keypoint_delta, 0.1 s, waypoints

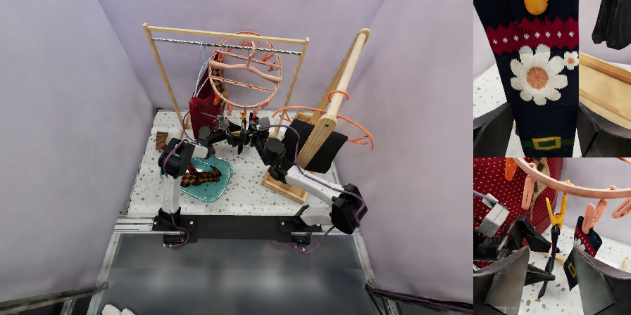R 63 651 520, -39 -7 92, 92 -4 38, 52. L 38 784 594, 95 -18 24, 24 -4 -97, 69. Camera 973, 1 87 49, 100 -1 0

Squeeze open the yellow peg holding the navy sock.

R497490504508486504501489498 L497490495490502533511496455
